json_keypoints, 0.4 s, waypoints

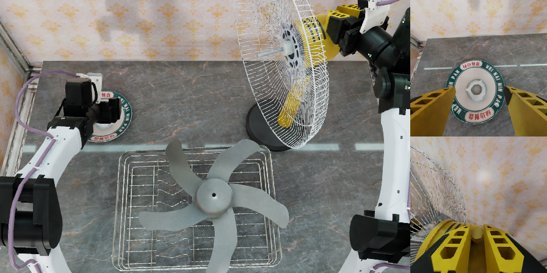R 540 -264 458, 86 49 -16, 50 -87 0, 17. L 526 296 112, 71 1 -70, 0 -100 -2, 77. Camera -27 -4 1029, 44 0 -90, 2 -100 1
{"right": {"points": [437.6, -322.6, 477.6, 531.2, -247.8, 458.0, 549.6, -279.9, 458.0]}, "left": {"points": [440.5, 294.6, 197.0, 525.7, 247.6, 111.7, 525.6, 344.4, 113.2]}}

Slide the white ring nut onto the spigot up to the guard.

{"right": {"points": [438.5, -323.1, 476.8, 535.8, -255.5, 455.3, 545.8, -272.8, 455.1]}, "left": {"points": [439.9, 304.3, 175.6, 514.4, 255.4, 81.5, 514.2, 353.1, 81.3]}}
